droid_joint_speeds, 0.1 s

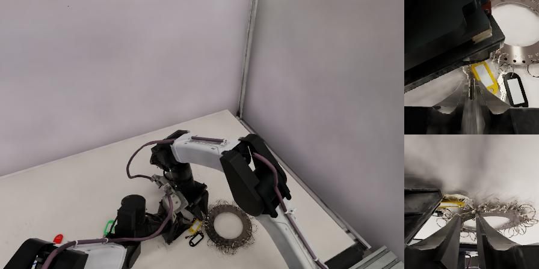R joints 21 134 108 -76 2 -7, 345 -182 31, -17 -10 -98, 46 -89 1, 21. L joints -42 134 72 41 40 13, 343 -141 18, 8 -94 -32, -100 -9 1, 6. Camera -33 0 714, 67 -33 -66, -44 -90 0

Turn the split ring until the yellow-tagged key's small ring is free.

[0.00, 0.00, 0.02, -0.01, 0.00, 0.00, 0.75, -0.01, -0.02, -0.04, 0.01, -0.01, 0.00, 1.00]
